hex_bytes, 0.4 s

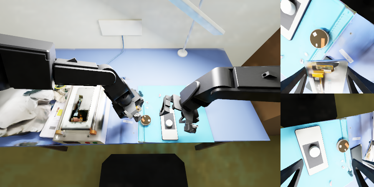R 126 482 172, -41 90 -18, -91 -37 19, 91. L -29 513 213, 29 95 -6, -80 21 -57, 69. Base. Camera 587, 0 86 50, 100 0 0

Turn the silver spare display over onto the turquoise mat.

80B85574E55A94B9BE15886F754663A72A3374D6B0800800800
